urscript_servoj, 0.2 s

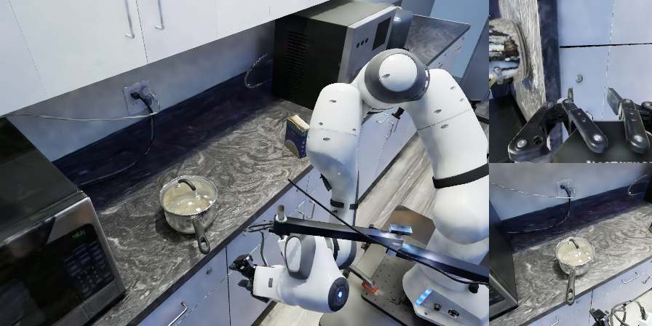R joints -15 46 57 -145 -133 106 53, 427 310 -30, 81 -2 -59, -59 1 -81, 55. Camera 57 716 798, 51 -60 -62, -76 -65 0
servoj([-0.2587, 0.7961, 0.9992, -2.5234, -2.3202, 1.8483, 0.9245])
rq_move(97)

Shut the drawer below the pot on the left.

halt
